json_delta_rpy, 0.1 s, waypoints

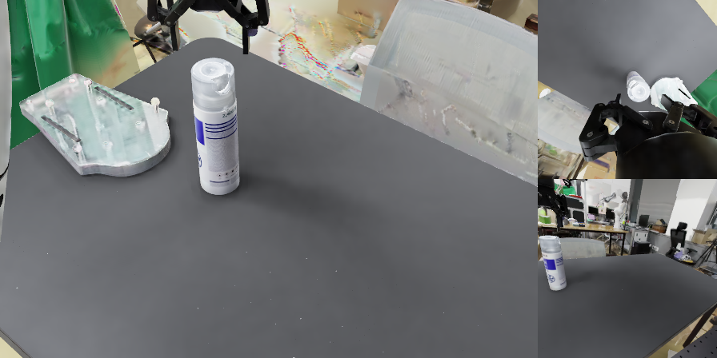R 558 367 242, 1 -1 -100, -63 77 -1, 88. Camera 50 -232 750, 52 51 -69, 70 -72 0

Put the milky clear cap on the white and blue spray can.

{"arm": {"position": {"x": 1.0, "y": 2.0, "z": 24.6}, "rotation": {"roll": 0.8, "pitch": 0.3, "yaw": 0.7}}}
